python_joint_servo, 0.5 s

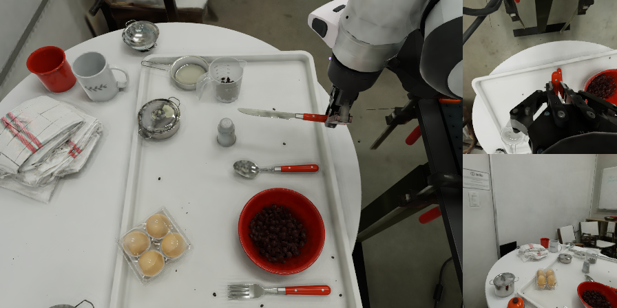R joints 11 12 -13 -154 12 164 -6, 395 -30 154, -3 1 -100, 12 99 1, 15. Camera 567 308 645, 2 -45 -89, -100 -5 0
arm.servo_j([0.184, 0.209, -0.228, -2.696, 0.207, 2.866, -0.111])
arm.gripper.move(0.015)

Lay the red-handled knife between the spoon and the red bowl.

arm.servo_j([0.167, 0.600, 0.000, -2.552, 0.227, 3.156, -0.135])
arm.gripper.move(0.000)
